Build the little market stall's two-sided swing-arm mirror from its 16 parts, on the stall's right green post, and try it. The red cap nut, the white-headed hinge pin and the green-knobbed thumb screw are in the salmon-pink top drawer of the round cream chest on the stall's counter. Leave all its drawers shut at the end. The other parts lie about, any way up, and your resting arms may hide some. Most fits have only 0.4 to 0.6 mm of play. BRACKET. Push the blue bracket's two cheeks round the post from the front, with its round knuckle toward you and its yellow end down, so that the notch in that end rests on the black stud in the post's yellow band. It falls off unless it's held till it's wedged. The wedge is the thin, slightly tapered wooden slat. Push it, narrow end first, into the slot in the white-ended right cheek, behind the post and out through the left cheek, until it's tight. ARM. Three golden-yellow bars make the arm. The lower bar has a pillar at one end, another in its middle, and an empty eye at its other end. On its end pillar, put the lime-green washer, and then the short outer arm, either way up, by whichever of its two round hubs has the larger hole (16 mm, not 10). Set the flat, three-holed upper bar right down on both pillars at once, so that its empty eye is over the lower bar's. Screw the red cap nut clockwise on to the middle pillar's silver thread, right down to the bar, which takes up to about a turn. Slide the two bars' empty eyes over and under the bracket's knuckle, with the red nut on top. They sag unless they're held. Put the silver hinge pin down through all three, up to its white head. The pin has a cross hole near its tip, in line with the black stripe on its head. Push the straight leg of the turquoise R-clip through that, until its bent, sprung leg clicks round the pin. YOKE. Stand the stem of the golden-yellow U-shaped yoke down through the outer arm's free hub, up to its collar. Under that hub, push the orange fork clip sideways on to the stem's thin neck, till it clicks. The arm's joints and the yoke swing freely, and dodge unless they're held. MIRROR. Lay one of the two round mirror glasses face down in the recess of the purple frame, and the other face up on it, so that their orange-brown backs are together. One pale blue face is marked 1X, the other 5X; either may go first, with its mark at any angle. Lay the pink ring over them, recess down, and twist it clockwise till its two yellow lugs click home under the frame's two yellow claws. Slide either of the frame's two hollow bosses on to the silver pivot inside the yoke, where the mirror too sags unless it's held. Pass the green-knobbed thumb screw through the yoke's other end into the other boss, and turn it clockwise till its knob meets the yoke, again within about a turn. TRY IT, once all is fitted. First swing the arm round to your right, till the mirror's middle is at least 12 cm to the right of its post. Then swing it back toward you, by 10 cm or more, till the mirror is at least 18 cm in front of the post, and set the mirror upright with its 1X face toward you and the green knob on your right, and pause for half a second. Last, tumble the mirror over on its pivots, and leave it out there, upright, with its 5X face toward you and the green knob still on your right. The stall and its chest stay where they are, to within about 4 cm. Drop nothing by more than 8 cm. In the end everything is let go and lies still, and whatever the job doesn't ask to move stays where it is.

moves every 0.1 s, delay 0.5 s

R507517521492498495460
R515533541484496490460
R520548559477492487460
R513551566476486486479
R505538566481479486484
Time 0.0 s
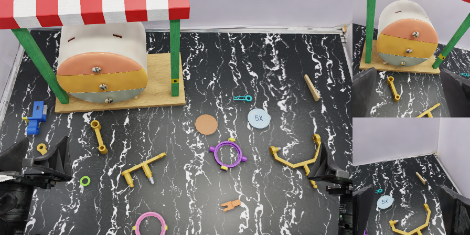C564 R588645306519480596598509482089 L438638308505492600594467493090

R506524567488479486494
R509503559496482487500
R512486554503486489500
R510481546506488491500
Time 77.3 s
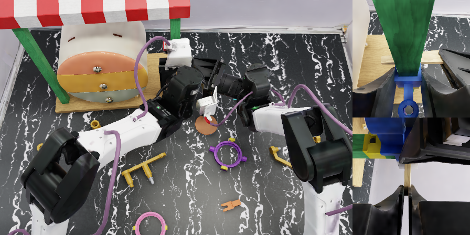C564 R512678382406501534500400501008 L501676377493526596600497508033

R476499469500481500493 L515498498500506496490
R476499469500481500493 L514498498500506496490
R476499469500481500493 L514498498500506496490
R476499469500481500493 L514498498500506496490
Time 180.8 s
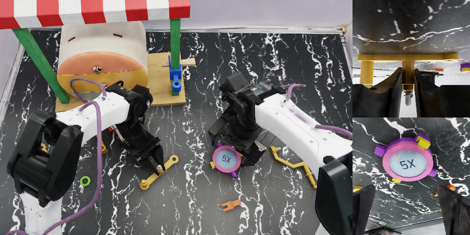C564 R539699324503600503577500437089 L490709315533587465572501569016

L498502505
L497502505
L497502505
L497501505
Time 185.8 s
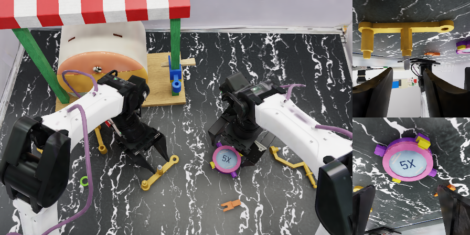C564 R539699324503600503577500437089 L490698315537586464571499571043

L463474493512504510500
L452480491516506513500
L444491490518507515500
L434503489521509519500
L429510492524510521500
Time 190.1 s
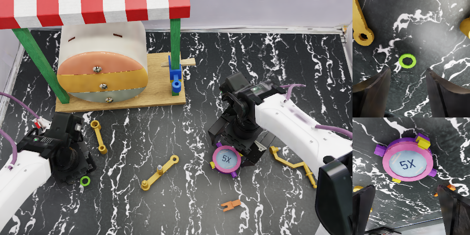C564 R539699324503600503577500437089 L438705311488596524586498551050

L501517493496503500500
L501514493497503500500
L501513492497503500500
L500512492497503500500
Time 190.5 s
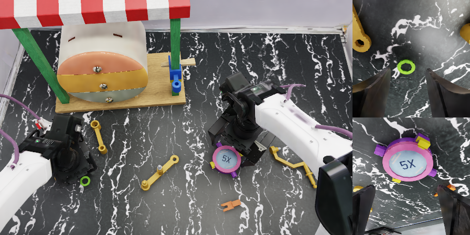C564 R539699324503600503577500437089 L438708312489596526586497551050

L500512491496503500500
L501511492496502500500
L501507496
L501503498
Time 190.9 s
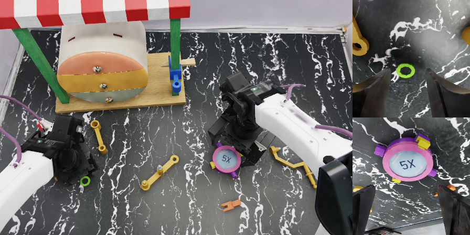C564 R539699324503600503577500437089 L438709312489596525586497551050

hold
hold
L501501499500500500460
L500501500500500500460
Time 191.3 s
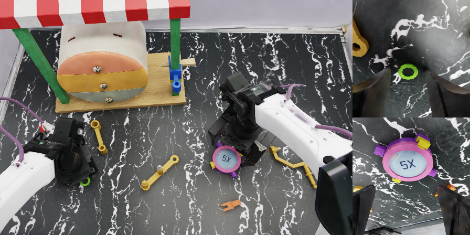C564 R539699324503600503577500437089 L438712310489597522587499550050

L501501500501500500462
L501498499500500500474
L500498499500500500474
L500498499500499500474
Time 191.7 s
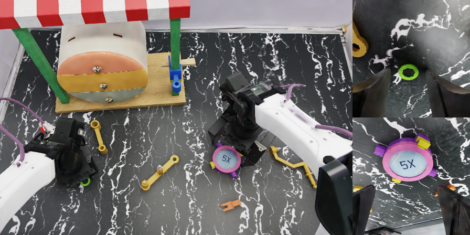C564 R539699324503600503577500437089 L438712310489597522587499550044

L500498499
L500498499
L500498499
L500498499
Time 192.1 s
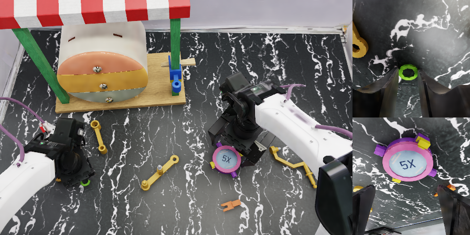C564 R539699324503600503577500437089 L438712310489597523587498549027

L500498499
L500498499
L500498499
L500498499
L500498499
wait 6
R515482490510490503500 L500485501
R530465479521480507500 L501470501500501500490
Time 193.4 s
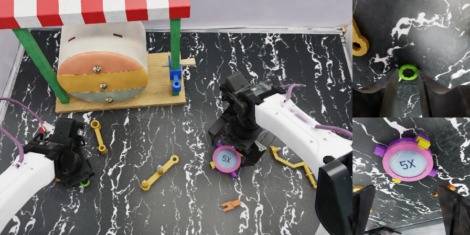C564 R539699324503600503577500437089 L438711309489597522587499550027

R543447471531472508500 L510461501499510500490
R544430475540467509500 L519458504498519501490
R540430482544465504500 L531471498493533503490
R540440480543463497500 L538483492488543505490
R540447477540465489500 L542491491486549506490
R540448476540467483500 L542493492485551506490
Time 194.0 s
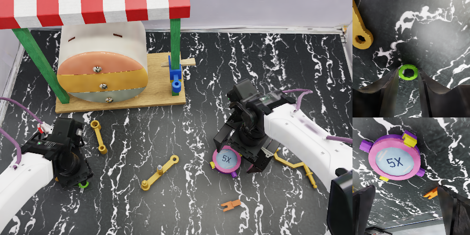C564 R547694315499599512584507446089 L438706309489597522587498550027

R539448475540469478500 L541492494487551505490
R540450473538471474500 L541490496488551505490
R527469481525478479500 L540491496488550504490
R510485491513482486500 L539492495488550505490
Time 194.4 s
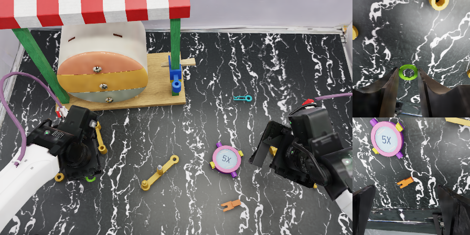C564 R561673306488584553594526480089 L450698309493598520599504517027

R494497500503484492500 L535493495489547504490
R490497502502487497500 L533493494489544504490
R492496503502491498500 L530493495490542504490
R493496503502494500500 L530494496490540504490
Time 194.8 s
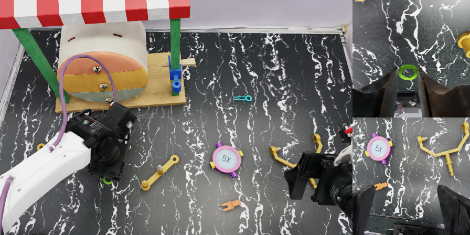C564 R574658298491561579599511503089 L462696307496599513596508474027

R495496504502496500500 L529495495490539504490
R497495504 L529495495490539503490
R498495503 L523498495491533503490
R499495503 L519502496492528503490
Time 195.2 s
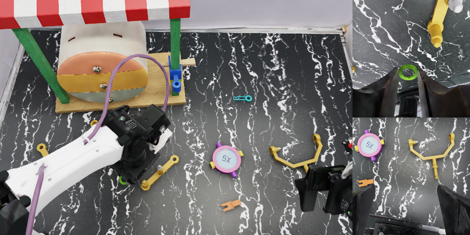C564 R576657296488558581599501515089 L474694305495600506572508431027

R499494503 L510506497493519502490
R499495503 L506509498495512502490
R500495502 L503510498496507501490
R500496501 L503510498497505500490
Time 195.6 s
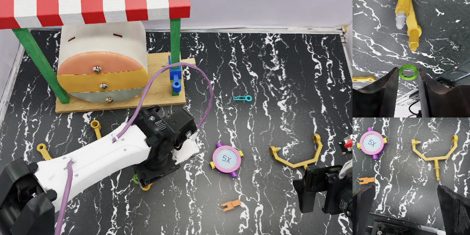C564 R575657296485558580598500518089 L484692304494600502543504410027

R501497500 L503512498497504500490
R501498500 L503514498497503500490
R501498500 L503516497497503500490
R501498500 L502517497497503501490
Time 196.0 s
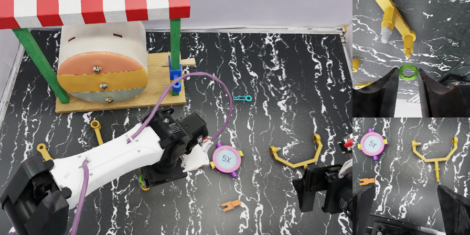C564 R575657297485557581598500519089 L485693303492600500531502405027

R501498500 L502516497497503501490
L503513497497503501490
L502511497497503501490
L502510497497503501490
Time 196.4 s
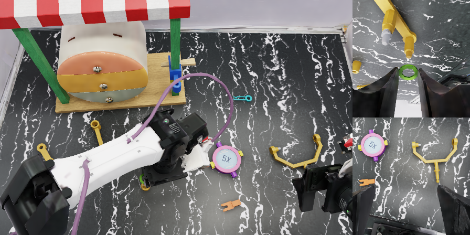C564 R575656297485557581598500519089 L485694304492600500531502405027

L502510497497503501490
L502510497497503501490
L502509497497503500490
L501505497
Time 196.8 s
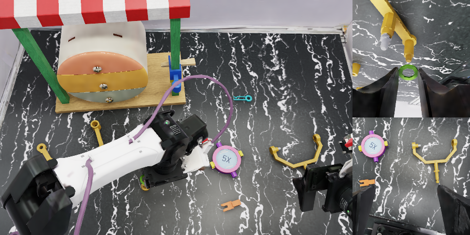C564 R575656297485557581598500519089 L486696304492600500531502405027

L501501498
hold
hold
hold
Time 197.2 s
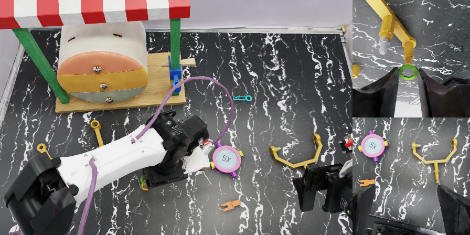C564 R575656297485557581598500519089 L486698303491600498529501404027

hold
L497500502
L495502504501499499490
L494502505501499498490
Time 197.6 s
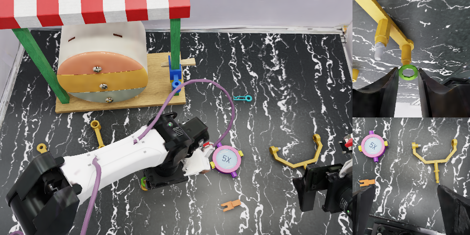C564 R575656297485557581598500519089 L486698303492600497528499404027

L495501505
L497498505502498497490
L498495506502498497490
L498494505502498498490
L498493505502498498490
L498493505502498498490
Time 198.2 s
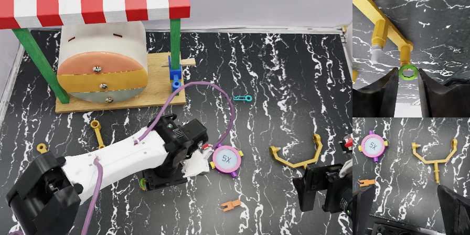C564 R575656297485557581598500519089 L485700302491600496527499404027

L499493505502498498490
L499494503
L500497502
hold
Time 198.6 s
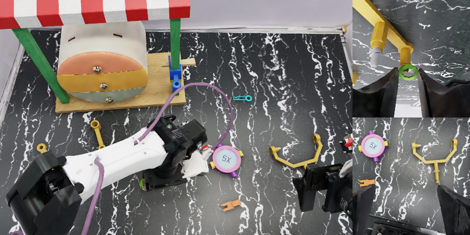C564 R575656297485557581598500518089 L485701302491600496527499404027

hold
hold
L501503500
L502505500501501500490
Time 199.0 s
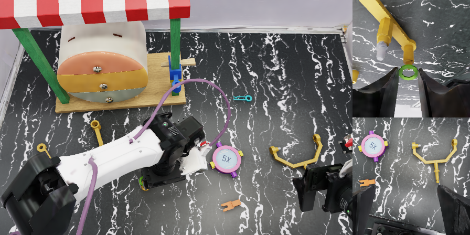C564 R575656297485557581598500518089 L485699304494600498528500404027

L503508500
L503510499
L503510498
L503509498
L502509498
L501510497
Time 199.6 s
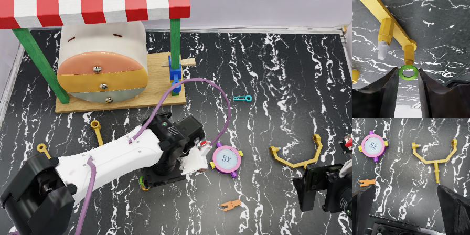C564 R575656297485557581598500518089 L485699304494600498528500404027

L500511497
L499512497
L498511497498500502490
L497511497498500503490
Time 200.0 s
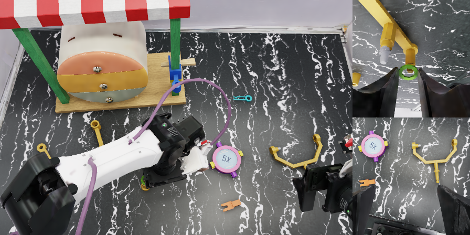C564 R575656297485557581598500518089 L486700305496600500528501404027

L496511497498500503490
L496510496498500503490
L495510496498500503490
L494509496498500503490
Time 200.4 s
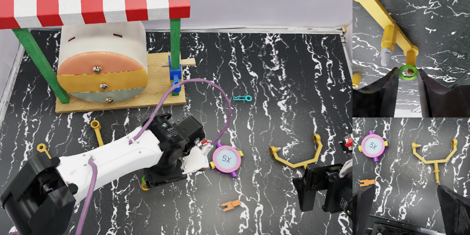C564 R575656297485557581598500518089 L486701305496600500528501404027

L494509496499500501490
L494509496
L494509496499500499490
L497506498500500496490
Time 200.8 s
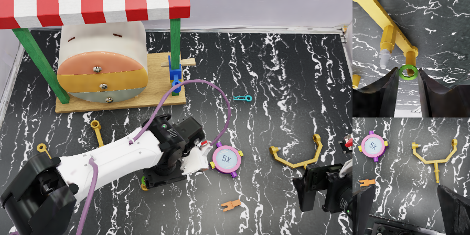C564 R575656297485557581598500518089 L486701305496600500528501404027

L499504500502500493490
L499504500502501493490
L500504500502501493490
L500504500502501493490
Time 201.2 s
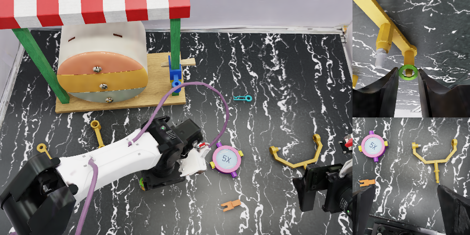C564 R575656297485557581598500518089 L484703303495600499528500404027

L499503499502501493490
L499503499501501493490
L499503499501501493490
L501503500501501493490
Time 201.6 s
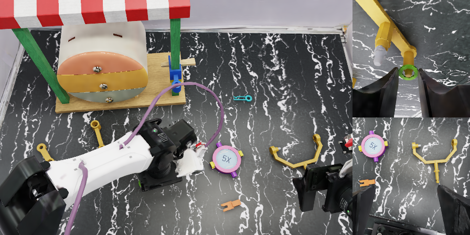C564 R575656297485557581598500518089 L484702303502600501529500404027

L501503500502501492490
L501503500502501492490
L501503500502502492490
L501503500502502492490
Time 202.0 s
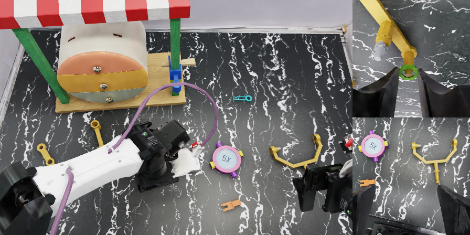C564 R575656297485557581598500518089 L483702303509600503529500404027

L502502500502502492490
L502502500502501492490
L503505500502501494490
L504509500501501495490
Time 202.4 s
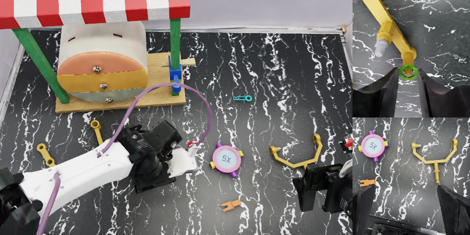C564 R575656297485557581598500518089 L483702303516599505529500404027

L504510500501502496490
L503512500500501497490
L504515500500501497490
L504517500
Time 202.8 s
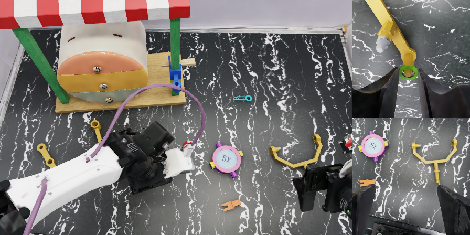C564 R575656297485557581598500518089 L482702303523597507529500404027

L500500500500500500490
hold
hold
hold
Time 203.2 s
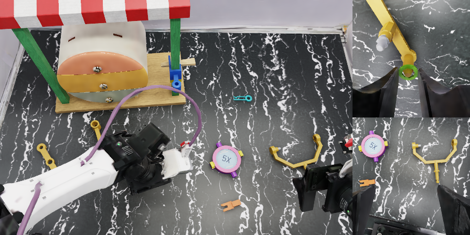C564 R575656297485557581598500518089 L482702303526596509529501404027

L500497500
L500494500
L500490500
L501487501
L503485502
L504484502
L505487502501500502490
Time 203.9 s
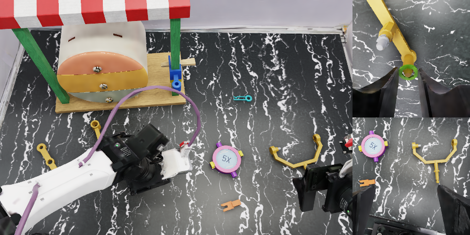C564 R575656297485557581598500518089 L482702303526596509529501404027

L505490502500500504490
L506493502499501506490
L505498502498500508490
L504502499497500510490
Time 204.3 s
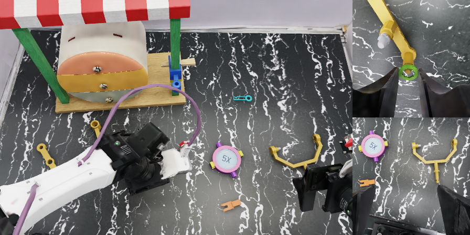C564 R575656297485557581598500518089 L481700302524597507529500404027

L503503498497500510490
L503501499497500510490
L504501500497500509490
L504501500497500510490
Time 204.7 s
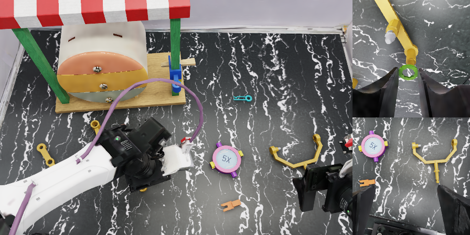C564 R575656297485557581598500518089 L482697304522597507529501404027

L503502498497500510490
L503502498497500510490
L502502498497500510490
L502501498497500510490
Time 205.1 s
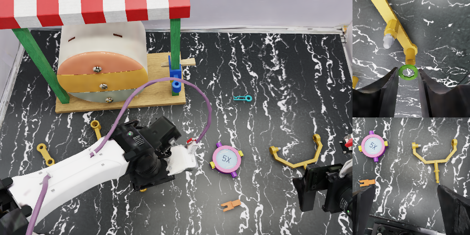C564 R575656297485557581598500518089 L483697304514599504528500404027

L502501498497500510490
L502501497497500511490
L502502497497500511490
L501502497498500509490
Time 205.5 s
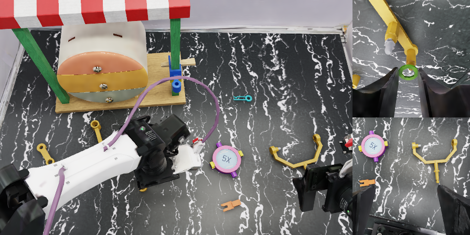C564 R575656297485557581598500518089 L484698304507600502528500404027

L499502497498500507490
L499501497499499505490
L500500498500500504490
L501501499
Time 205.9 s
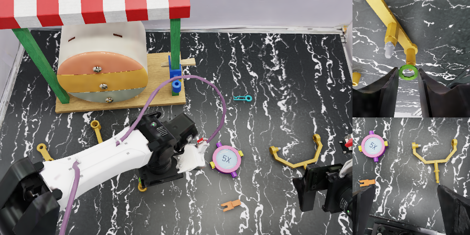C564 R575656297485557581598500518089 L485698304501600499528499404027

L501501499
L501501499
hold
hold
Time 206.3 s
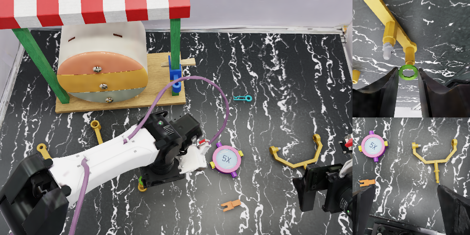C564 R575656297485557581598500518089 L485698304496600498528499404027

hold
hold
L498502499500500499490
L496503499
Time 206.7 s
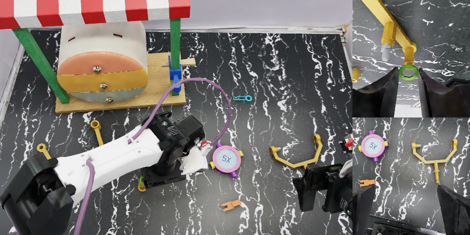C564 R575656297485557581598500518089 L485698304494600498528500404027

L493505498500499498490
L493505498
L493504498
L496501499
L497500500
L496500500
L496500500
L497499500
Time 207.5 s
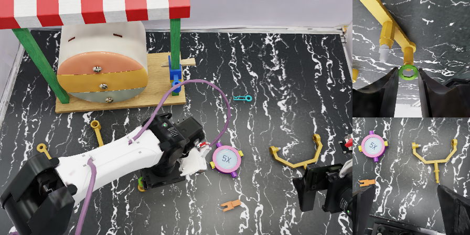C564 R575656297485557581598500518089 L484699303492600497528500404027

L499498501
L500499501
L500501500
hold
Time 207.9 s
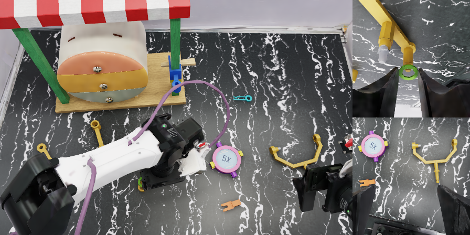C564 R575656297485557581598500518089 L484700303493600498528500404027

hold
hold
hold
L499503499499501501490
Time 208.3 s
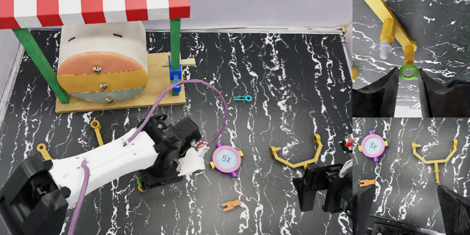C564 R575656297485557581598500518089 L483699303495600499529501404027

L498506499
L500508499
L501509499
L504508500499501501490
L504508500
L503509499
L503510499
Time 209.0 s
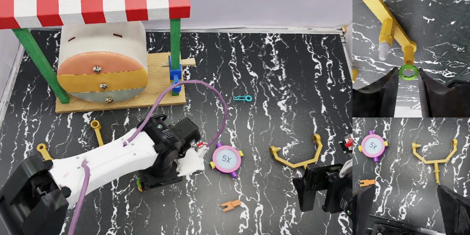C564 R575656297485557581598500518089 L483700303494600498528500404027

L502511498
L502511498498501502490
L501512497498501502490
L501512498498501502490
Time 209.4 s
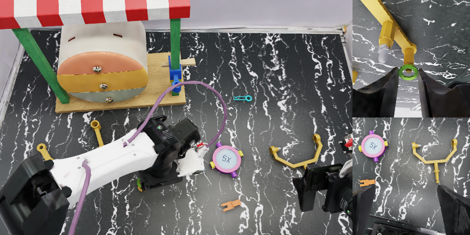C564 R575656297485557581598500518089 L483700303495600499528500404027

L499511498498500503490
L497510498498500503490
L496509498498500503490
L495509498498500503490
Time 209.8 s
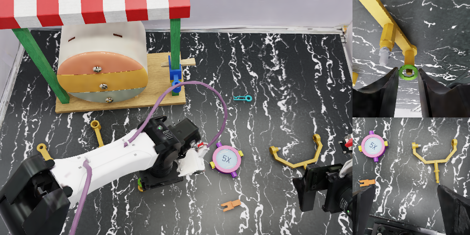C564 R575656297485557581598500518089 L484701303496600499528501404027

L495509498
L496508499498500501490
L497507499499500499490
L498506499500500496490
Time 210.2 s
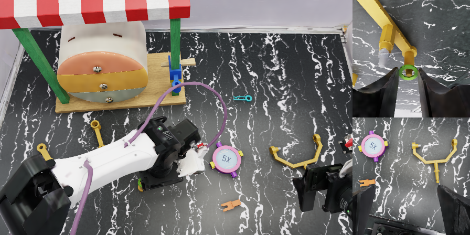C564 R575656297485557581598500518089 L484701303496600499528500404027

L499504499501500495490
L500500500502501493490
L500500500502501493490
L501499500503501492490
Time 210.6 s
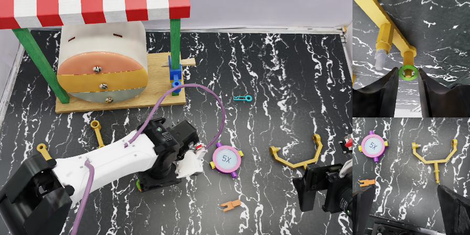C564 R575656297485557581598500518089 L482703303495600498528499404027

L501499501503500492490
L502499501503500492490
L503499502502500492490
L503500502502500492490
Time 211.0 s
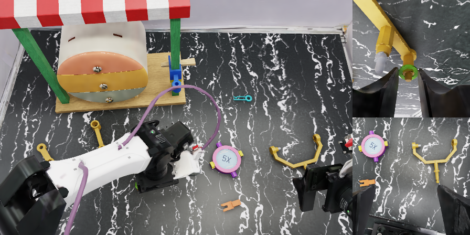C564 R575656297485557581598500518089 L481704302501600499528499404027

L503499502503501492490
L503499501503501491490
L503499501503501491490
L504499502503501491490
